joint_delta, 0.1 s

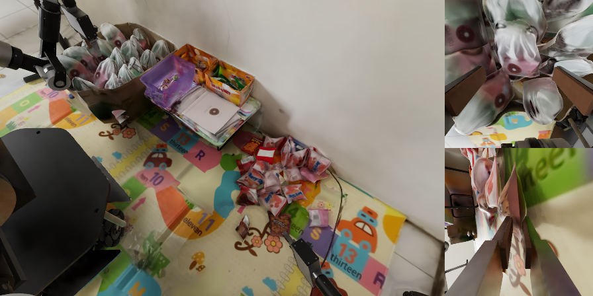R joints 128 -53 -58 -14 53 95 -43, 512 -638 36, 34 76 -55, -10 -56 -82, 10. L joints -126 -90 101 -110 -14 147 -21, 481 470 312, -4 -1 -100, 0 -100 1, 74. Camera 249 -546 916, 37 35 -86, 69 -72 0

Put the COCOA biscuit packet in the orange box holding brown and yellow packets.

R483510506479507519502490
